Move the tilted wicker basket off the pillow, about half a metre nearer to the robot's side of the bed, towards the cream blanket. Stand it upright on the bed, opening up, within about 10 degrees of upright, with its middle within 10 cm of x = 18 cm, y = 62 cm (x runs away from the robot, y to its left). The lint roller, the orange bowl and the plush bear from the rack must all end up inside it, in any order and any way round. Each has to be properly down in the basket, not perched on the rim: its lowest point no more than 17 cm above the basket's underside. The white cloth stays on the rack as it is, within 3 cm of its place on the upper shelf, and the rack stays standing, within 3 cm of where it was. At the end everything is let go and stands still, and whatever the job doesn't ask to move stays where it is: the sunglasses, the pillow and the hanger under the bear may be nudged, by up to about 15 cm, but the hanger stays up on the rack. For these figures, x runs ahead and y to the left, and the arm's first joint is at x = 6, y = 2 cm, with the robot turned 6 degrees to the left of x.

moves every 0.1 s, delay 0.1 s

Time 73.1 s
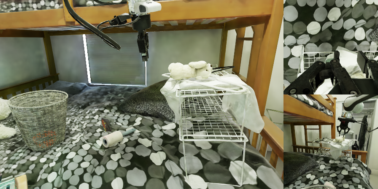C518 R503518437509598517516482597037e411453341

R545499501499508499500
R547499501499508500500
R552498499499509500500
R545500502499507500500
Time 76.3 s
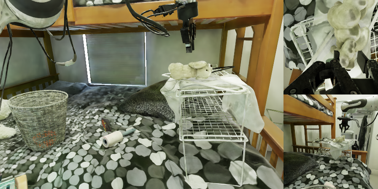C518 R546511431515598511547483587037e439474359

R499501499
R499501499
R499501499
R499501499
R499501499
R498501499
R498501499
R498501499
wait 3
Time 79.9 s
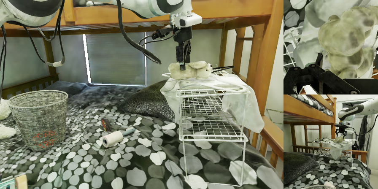C518 R545531439515598513543481588089e436473361

R503510501
R503510501
R503510501
R504510502
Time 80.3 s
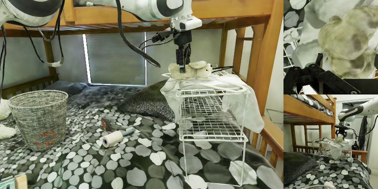C518 R545533439515598513543481588089e436473361

R504509502
R504506502
R504504501
R504502501
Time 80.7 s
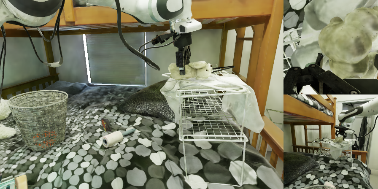C518 R545535440515598513543481588089e436473361

R504502501
R504502501
R504502501
R504502501
R504502501
R504501501
R504501501
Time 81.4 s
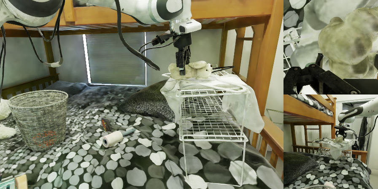C518 R545536440516598512543482589089e436473361

R504500501
R503499501
R503498501
R502498501
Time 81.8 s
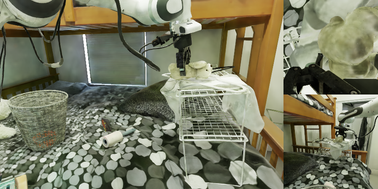C518 R545536440516598512543482589089e437474361

R502498500
hold
hold
hold
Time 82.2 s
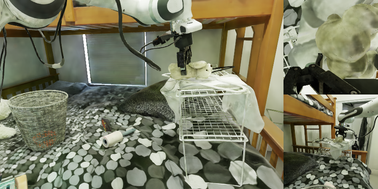C518 R546536440517598512543481588089e437474361

R498501499
R497500499
R498500499
R498500499
hold
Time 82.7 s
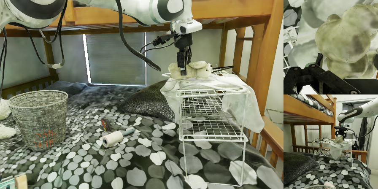C518 R546536440517598512543482588089e437474361

hold
hold
hold
R499499500500500500460
R499499500500500500460
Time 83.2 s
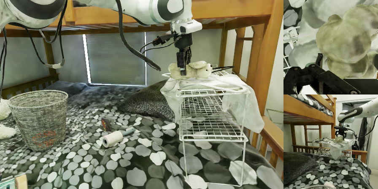C518 R546536440516598512543482588087e437474361

R499500500500500500460
R500500500500500500460
R499500500500500500460
R499501499500500501460
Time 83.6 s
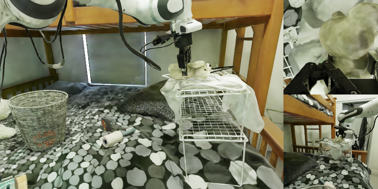C518 R546536440517598512543482588057e437474361

R499501499500500501460
R499501499500500500460
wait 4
R495482498
R491463495
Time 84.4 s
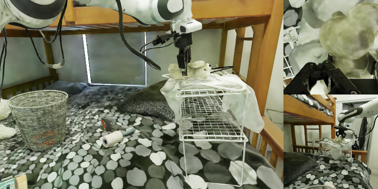C518 R546536440516598512543482588057e437474361

R479447495500498501490
R468437495499496501490
R458450498499493501490
R451468502498491501490
